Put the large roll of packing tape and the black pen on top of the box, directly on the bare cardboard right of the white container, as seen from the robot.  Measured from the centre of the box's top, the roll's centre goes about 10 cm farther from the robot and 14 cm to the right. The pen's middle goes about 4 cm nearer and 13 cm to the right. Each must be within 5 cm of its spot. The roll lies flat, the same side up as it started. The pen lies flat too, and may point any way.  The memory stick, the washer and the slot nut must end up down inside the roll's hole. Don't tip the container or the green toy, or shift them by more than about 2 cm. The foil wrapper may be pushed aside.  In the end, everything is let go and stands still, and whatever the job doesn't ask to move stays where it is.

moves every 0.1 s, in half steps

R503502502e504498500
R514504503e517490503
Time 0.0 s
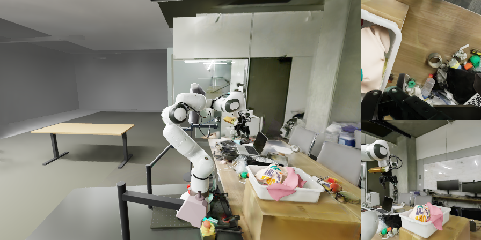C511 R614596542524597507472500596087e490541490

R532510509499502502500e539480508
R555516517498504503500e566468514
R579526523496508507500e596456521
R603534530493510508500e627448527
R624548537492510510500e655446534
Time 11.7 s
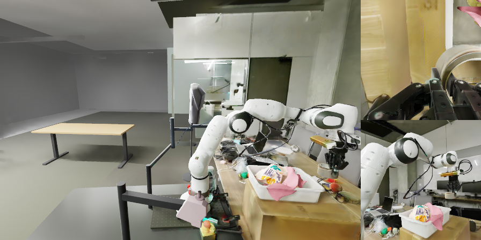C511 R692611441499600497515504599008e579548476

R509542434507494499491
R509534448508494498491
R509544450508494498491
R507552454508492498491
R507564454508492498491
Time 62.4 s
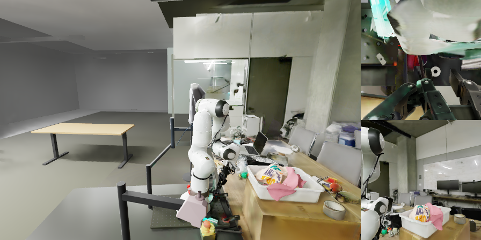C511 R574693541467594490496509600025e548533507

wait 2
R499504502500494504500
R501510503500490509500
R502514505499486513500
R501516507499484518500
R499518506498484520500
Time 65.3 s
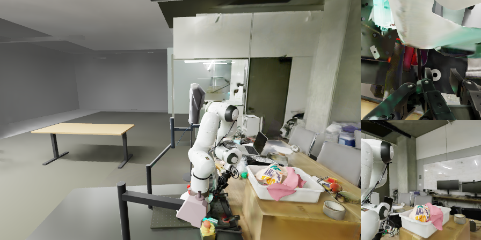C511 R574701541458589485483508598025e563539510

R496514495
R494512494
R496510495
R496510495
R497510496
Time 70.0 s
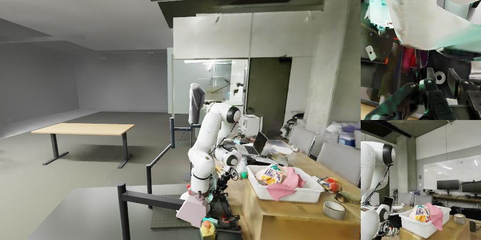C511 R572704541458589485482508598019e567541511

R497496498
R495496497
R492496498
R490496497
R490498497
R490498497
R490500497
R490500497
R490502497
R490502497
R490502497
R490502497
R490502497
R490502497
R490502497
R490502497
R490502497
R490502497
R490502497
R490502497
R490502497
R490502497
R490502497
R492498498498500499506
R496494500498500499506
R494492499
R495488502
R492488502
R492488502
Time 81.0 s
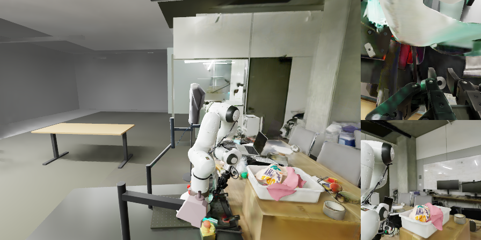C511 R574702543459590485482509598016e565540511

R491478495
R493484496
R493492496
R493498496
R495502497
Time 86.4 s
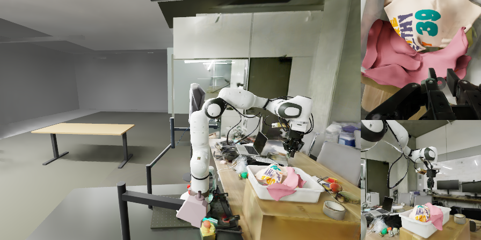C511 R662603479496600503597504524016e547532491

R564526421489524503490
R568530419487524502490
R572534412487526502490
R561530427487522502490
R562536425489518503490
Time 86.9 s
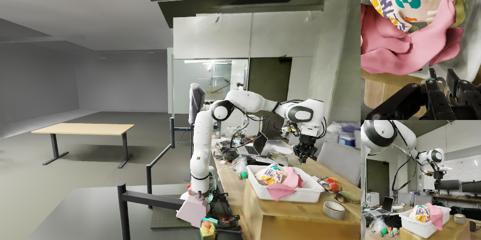C511 R670607467496600500599504513016e556534487

R566538422489516503490
R570542415490516501490
R560538426492514502490
R560546426492510502490
R562550425491508504490
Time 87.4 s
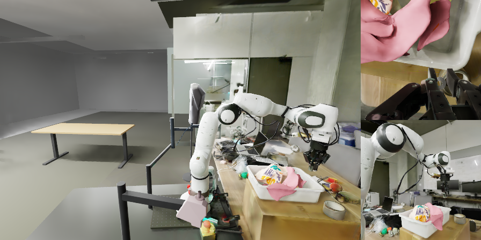C511 R679612456497600500600504507016e566539483

R567556421491504504490
R559550432493504505490
R559558432494502503490
R557566431494500503490
R561574428494500503490
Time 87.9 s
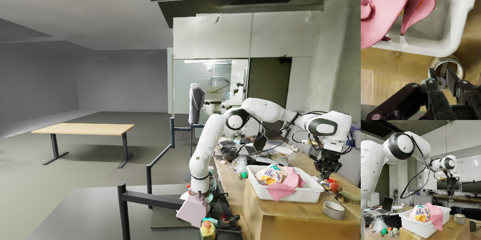C511 R687621447496600499600504505016e575545479

R549564440494500503490
R545574447494500503490
R539578455492500502490
R536578460492500502490
R530574462492500502490
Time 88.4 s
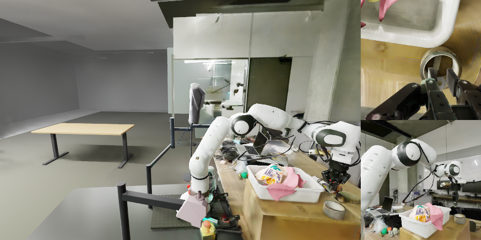C511 R693632441496600499600504505016e582551475

R525560468494500503490
R518552471494498503490
R514544476494498503490
R512542479492500502490
R508538482492500502490
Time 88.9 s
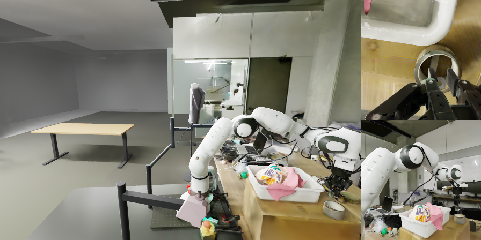C511 R695639439496600500600504505016e585554474

R507538483492500502490
R504540484494500503490
R502540485493500505490
R500540484493500505490
R500534484494500503490
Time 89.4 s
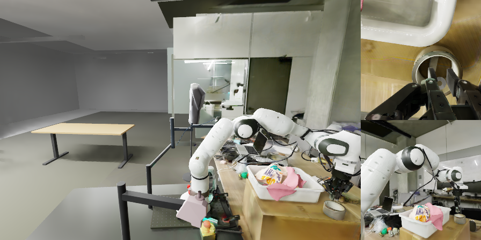C511 R696642439496600500600504505016e586555474

R500528484492500502490
R499524486492500502490
R499522486494500503490
R496522486493500505490
R496522486493500505490
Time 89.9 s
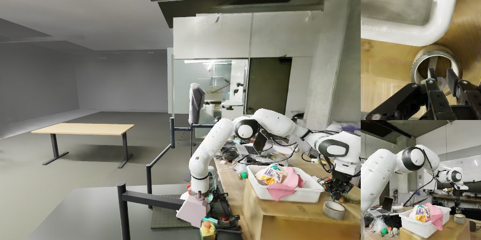C511 R696643438496600499600504505016e587555474

R498520487494500503490
R499514493
R501506498
hold
R501496503
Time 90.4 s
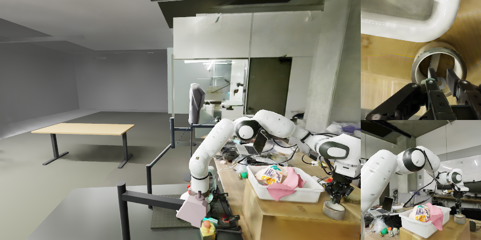C511 R696646437495600497600505506016e588556473

R501496503
hold
R498496499
R498496499
R498496499
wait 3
R499512502
R500528500
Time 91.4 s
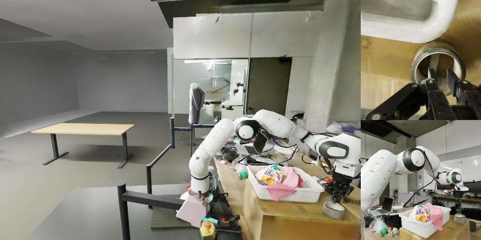C511 R696646437495600496600505505016e588556474

R499540502
R499546502
R500546500
R502536501
R503532499
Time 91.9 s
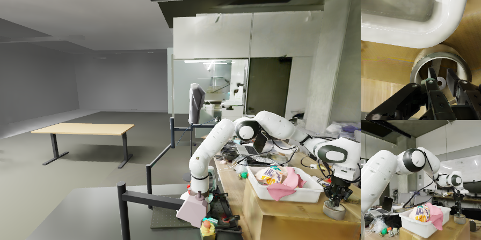C511 R695651437495600496600505505016e588557474

R503530499
R503530499
R503532499
R503532499
R503526499
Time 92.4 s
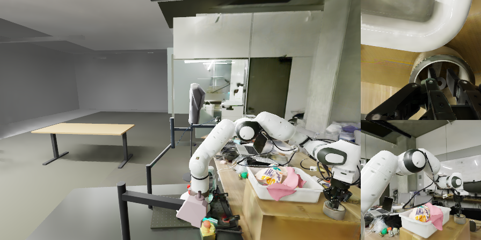C511 R695654437495600496600505505016e589557473

R503522499
R503516499500500500514
R503514499500500500507
R503514499500500500507
R503514499
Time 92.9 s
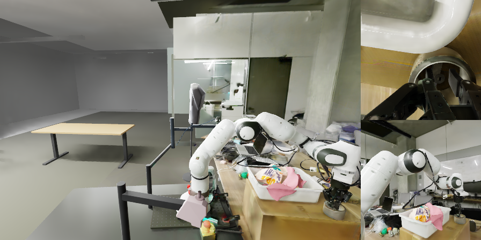C511 R696655437495600496600505505023e589557473

R503512499
R503510499
R503506499
hold
hold
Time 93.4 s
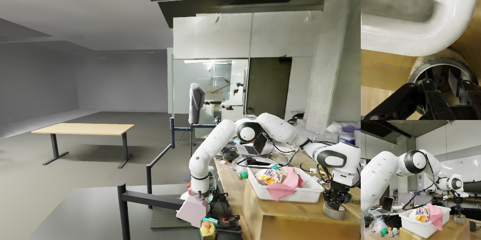C511 R696657437495600496600505505023e589558473

hold
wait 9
R499468502
R499438502
R498392503
R493358505
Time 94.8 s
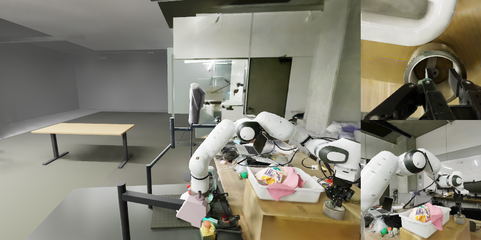C511 R698649436496600496600504505023e588557473

R469342506500514504500
R447340505500526504500
R421376502497534505500
R406410500499536506500
R398440503499534506500
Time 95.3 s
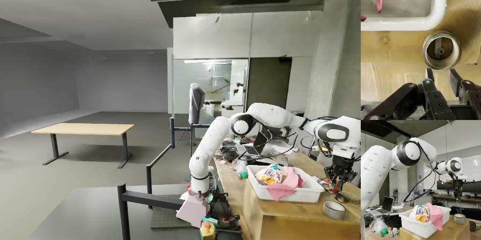C511 R690623435495600495599504487023e581550476

R386468503499536506500
R378484505499538506500
R384492506501534507500
R383502508500536504500
R383510508498538503500
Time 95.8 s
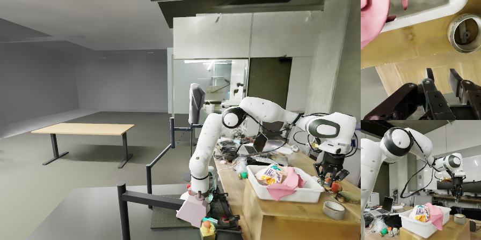C511 R674619433490599495593508464023e570542478

R398512510499532502500
R398520510499534502500
R397524509497538501500
R410522509498532499500
R406526509498534499500
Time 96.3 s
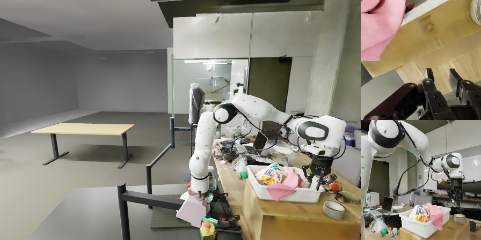C511 R659623432486599496582510443023e560536481

R403528510498538499500
R416524511498530499500
R412528510500534500500
R406532512500538500500
R422528509500532500500
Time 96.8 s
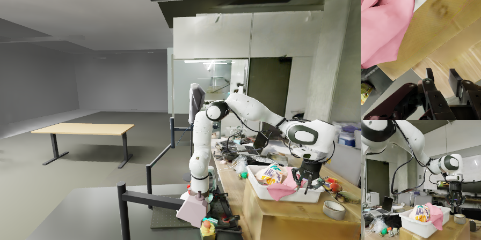C511 R645628432483598499567511426023e551533483

R416532511498534499500
R412534510498538499500
R425528511499530497500
R418532512501532498500
R413534513500536500500
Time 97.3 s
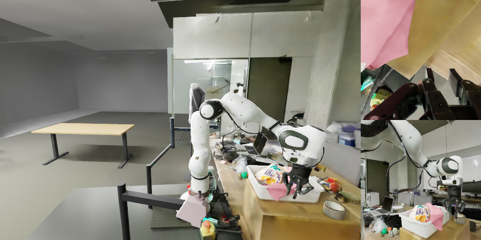C511 R633633432480598502549512413023e544532484

R424530513501532498500
R421534515499534497500
R415538517499538497500
R424534517499532497500
R419538519501534498500
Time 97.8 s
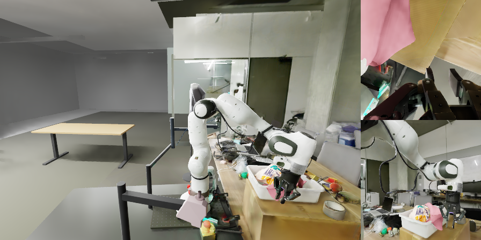C511 R620640433479598506528512405023e538531486

R414540519501536498500
R421536518501532498500
R419540519501534498500
R417544522501536498500
R417544522500534496500
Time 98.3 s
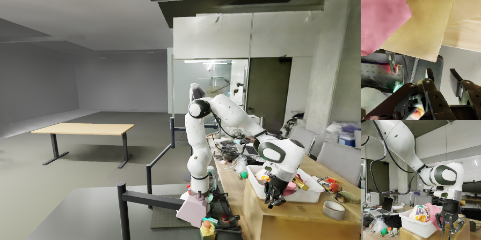C511 R607648434478597511506513401023e532530488

R415550526500534496500
R414552527500534496500
R411554528502534497500
R432540524500524496500
R435542526500518496500
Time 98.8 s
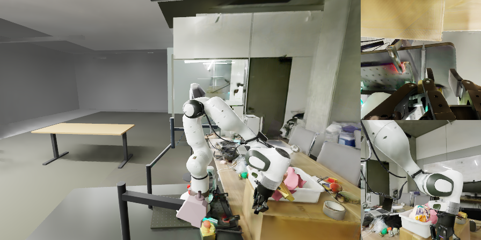C511 R593658437479596516487514402023e526530490

R436548528498514495500
R428556531498514495500
R437548527498512495500
R438552529498508495500e478502531
R440556533498504495500e484502528
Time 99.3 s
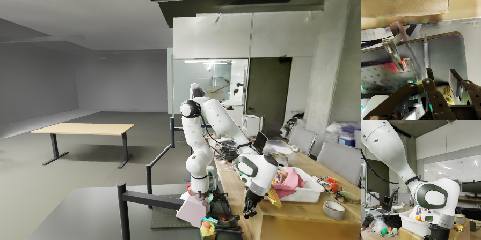C511 R583667440480596518480514403023e524530491

R437564536
R449552534
R455558532
R459562528498496495500
R462564527
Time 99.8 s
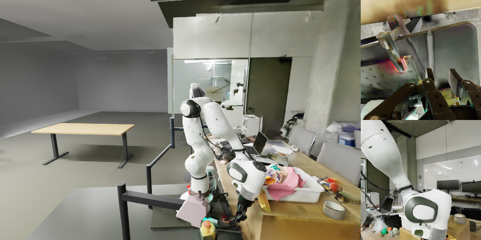C511 R576678446481597517478513403023e525530492

R463562525
R470550517
R475544511
R480538507
R481534505
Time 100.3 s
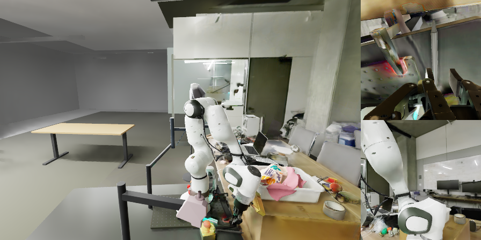C511 R573686449481597516479512403023e530530488

R484532505
R484530505
R485528506
R484526507
R486524508
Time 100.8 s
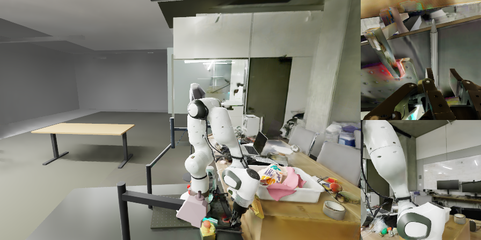C511 R571690449481597516480512403023e534530485

R489518508
R490514506
R492508507
R493506505
R494504506
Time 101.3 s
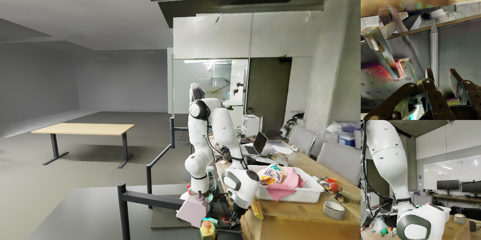C511 R571691449480597516480512403023e536531484

R494504506
R493504505
R493504505
R495502502
hold
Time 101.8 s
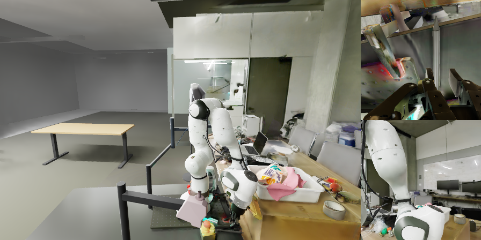C511 R570692450482597517481513403023e536531483

hold
hold
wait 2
R498516503500498500506
R495530504500496500506
R494532506
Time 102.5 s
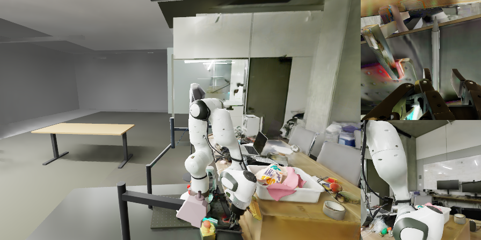C511 R570693450483597517481513403029e537531482

R493538508
R495538509503496504500
R498536508501494503500
R500530509501494503500
R502526508
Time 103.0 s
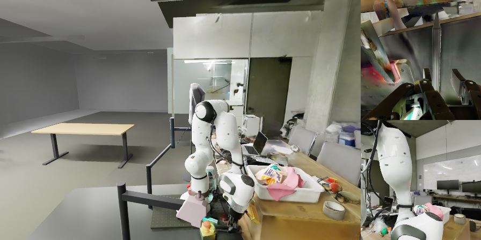C511 R568699450483597517482514403029e544532478

R504524509
R505522507
R508520507
R508518507
R510516506
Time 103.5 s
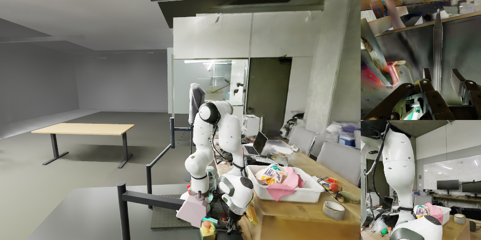C511 R567702451483597517483514402029e548534475

R511514504
R511510504501498503470
R512508502501498503470
R512506502501498503473
R512506502501496503482
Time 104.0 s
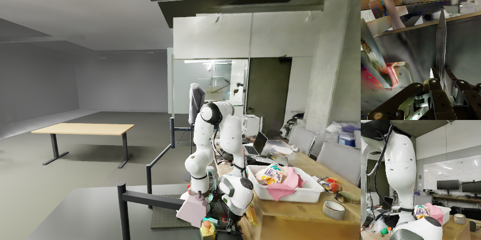C511 R567703451482597517483514403010e550534474

R512504502501496503490
R510504503501498503490
R507504504501498503490
R503504504
R500504504
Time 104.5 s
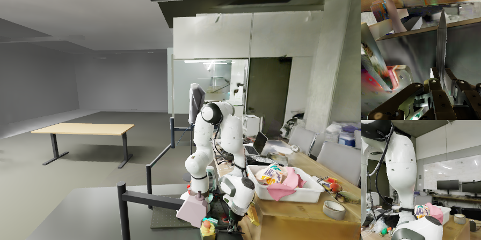C511 R568703451482597516485514402010e550534474

R500504504
R500504504
R498504503
R498504503
R498504503
R498504503
R498504503
R498504503
R498504503
R500502504
R500498504
R501494503
R505488503
R505482503
R511468501
R514456499
R519428499
